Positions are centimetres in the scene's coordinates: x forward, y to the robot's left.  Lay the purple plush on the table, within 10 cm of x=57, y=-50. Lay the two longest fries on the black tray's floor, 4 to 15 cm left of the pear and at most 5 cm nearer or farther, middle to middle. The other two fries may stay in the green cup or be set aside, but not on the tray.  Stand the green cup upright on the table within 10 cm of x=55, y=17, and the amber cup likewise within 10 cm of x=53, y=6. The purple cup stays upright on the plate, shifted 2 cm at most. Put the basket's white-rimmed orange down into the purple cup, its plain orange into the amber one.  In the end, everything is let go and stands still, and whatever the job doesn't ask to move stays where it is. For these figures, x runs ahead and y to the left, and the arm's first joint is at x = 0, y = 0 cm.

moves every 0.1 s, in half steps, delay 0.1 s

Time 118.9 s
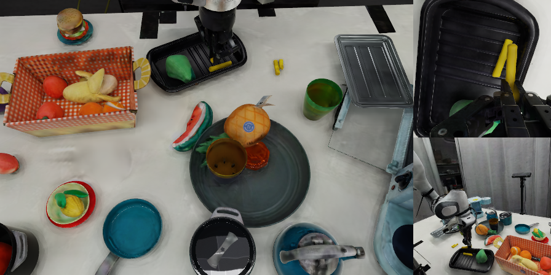C564 R501641371499600503562503421010e518488443

R462532506494502497491
R472538504494500497491
R477540501493498499491
R480538498493498499491
R486526495493498499491
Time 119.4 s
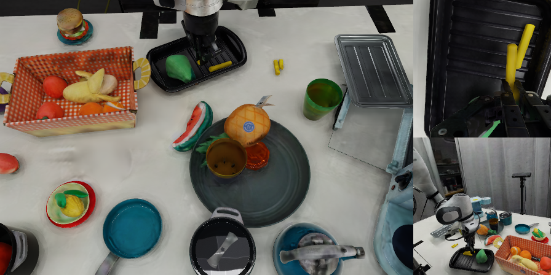C564 R495647373500600503560502420010e516490440

R491522492493498499491
R495518490493498499491
R497520492493498499491
R495522493493498499491
R494524492494498500491
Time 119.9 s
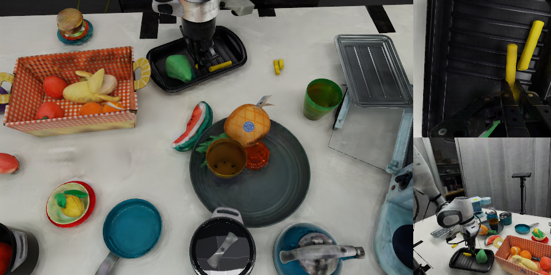C564 R494650373500600503560502420010e515492437

R494522492494498500491
R494516492494498500491
R495510490493498499491
R495506493493498499491
R495502493493498499491
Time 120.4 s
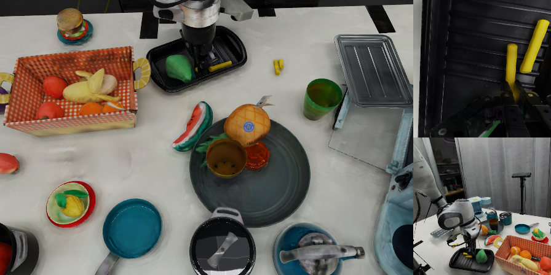C564 R494652373500600503560503420010e516494434

R495502493493498499491
R496502496494498500491
R497502500497498500514
R500502503499498499509
R502500504500500500509
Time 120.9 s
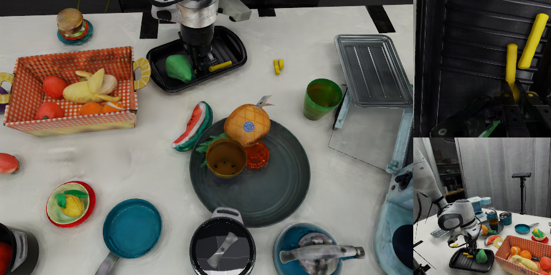C564 R493653372500600500561500421018e515494434

R502498504
R500498506
R502498504
R500498503
hold
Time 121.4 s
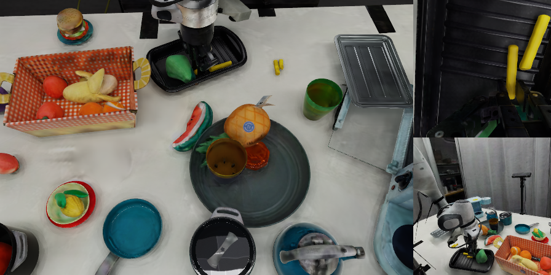C564 R493653372500600500561500421018e515495434

hold
hold
hold
hold
hold
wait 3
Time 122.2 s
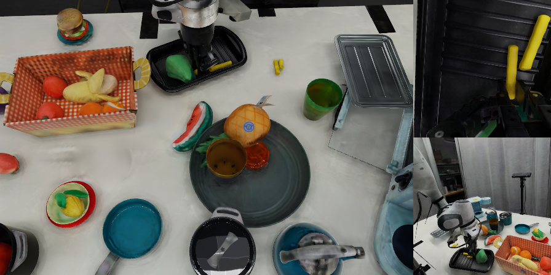C564 R493653372500600500561500421018e515494434

hold
hold
R501470501
R501442501
R504418496
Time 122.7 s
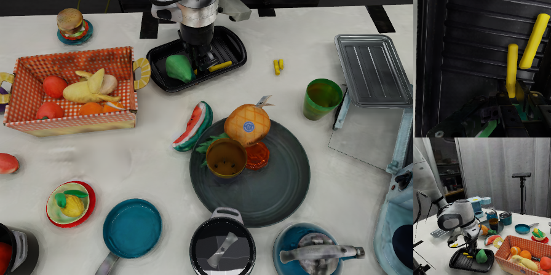C564 R493651371499600499560500420018e515493436

R510402493
R513404480
R514410467
R513424450
R513436433
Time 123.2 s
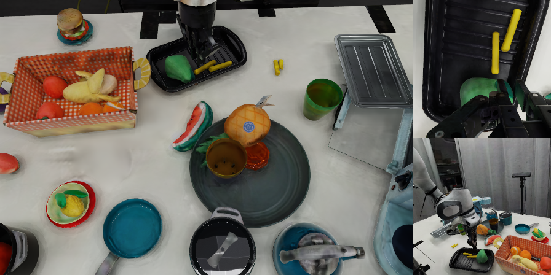C564 R494635366499600498560499420018e515487445

R511444420504498498540
R509450416506498500540
R508458412506498500540
R506464408507498501540
R504474404507494504540
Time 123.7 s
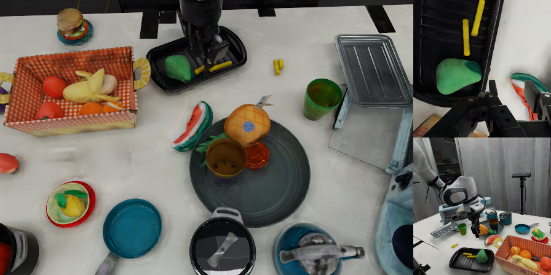C564 R498624353502600497560496420047e515486446

R504484398507490504540
R504494395507480504533
R505502394507472504524
R505510391509464502515
R504514389509462502507
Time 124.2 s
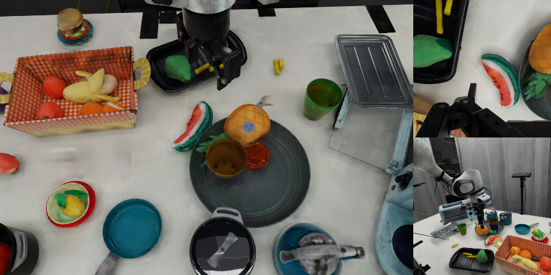C564 R500618336500600497568497427088e517491439

R504520389507460501500
R505522388507458501500
R507526389507458501500
R508526388507458501500
R508526388508458500500
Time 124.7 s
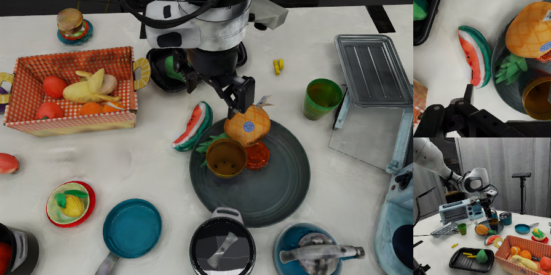C564 R502618319500600497582499443088e517501428

R508526388508458500500
R507526392507460498500
R506528402506464500500
R503528416506470500500
R500528441506478500500
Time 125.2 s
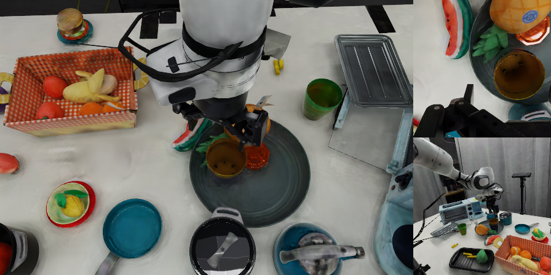C564 R504619303500600497592499460088e516512418

R499526450506480500500
R500524456507480498500
R500520462507482498500
R500520465507484498500
R499522469504484498500
